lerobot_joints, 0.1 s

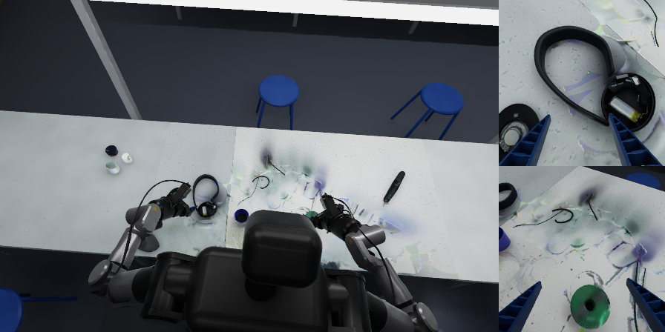R joints 6 -55 6 -121 120 -42 74, 381 -222 161, 59 45 -67, 61 -79 0, 101. L joints -1 50 -9 -89 -99 -41 -43, 397 322 58, 56 -39 -73, -56 -83 1, 67. Camera -90 28 1309, 49 3 -87, 10 -99 2
{"right_j1.pos": 6.2, "right_j2.pos": -55.5, "right_j3.pos": 6.4, "right_j4.pos": -121.4, "right_j5.pos": 120.1, "right_j6.pos": -42.4, "right_j7.pos": 74.4, "right_grip.pos": 100, "left_j1.pos": -0.6, "left_j2.pos": 49.7, "left_j3.pos": -8.6, "left_j4.pos": -89.3, "left_j5.pos": -99.2, "left_j6.pos": -41.5, "left_j7.pos": -42.6, "left_grip.pos": 67}

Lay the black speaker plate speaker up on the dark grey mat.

{"right_j1.pos": 6.2, "right_j2.pos": -55.5, "right_j3.pos": 6.4, "right_j4.pos": -121.4, "right_j5.pos": 120.1, "right_j6.pos": -42.4, "right_j7.pos": 74.4, "right_grip.pos": 100, "left_j1.pos": -7.7, "left_j2.pos": 51.5, "left_j3.pos": -7.3, "left_j4.pos": -78.4, "left_j5.pos": -97.7, "left_j6.pos": -46.8, "left_j7.pos": -41.0, "left_grip.pos": 91}
